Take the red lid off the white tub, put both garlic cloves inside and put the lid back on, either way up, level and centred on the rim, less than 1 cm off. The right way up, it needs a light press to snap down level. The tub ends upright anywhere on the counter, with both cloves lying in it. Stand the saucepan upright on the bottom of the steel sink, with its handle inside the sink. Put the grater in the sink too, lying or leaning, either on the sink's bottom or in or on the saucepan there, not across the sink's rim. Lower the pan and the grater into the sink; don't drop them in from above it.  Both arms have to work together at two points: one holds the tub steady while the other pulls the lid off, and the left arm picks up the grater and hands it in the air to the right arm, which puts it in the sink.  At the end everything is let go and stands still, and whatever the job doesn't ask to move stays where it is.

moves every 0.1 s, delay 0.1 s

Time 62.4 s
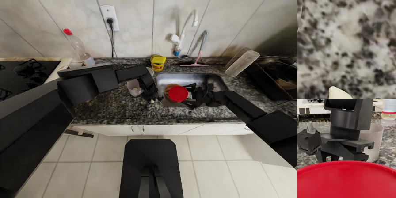C560 R548601315402500519519500598097e628571247 L507630319519597483431501428039e436554306

L501499499500500500492
L501499499500500500492
L501499498499500499492
L501499499499500499492
L501499499500500500492
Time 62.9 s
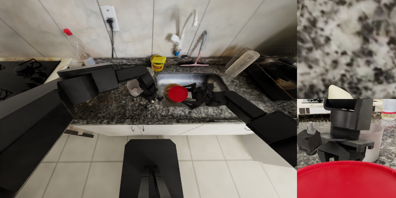C560 R548601315402500519519500598097e628571247 L507630319519597483431501428023e436554306

L500500500501500500492
L501499499500500499492
L501500500500500500494
L500500500500500500495
L499501501500500500495
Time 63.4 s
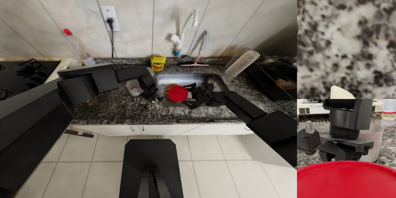C560 R548601315402500519519500598097e628571247 L507630319519597483431501428012e436554306

L499501501500500500495
L498494501501500501506
L499487501
L497471502499499500500
L491460507500497501500
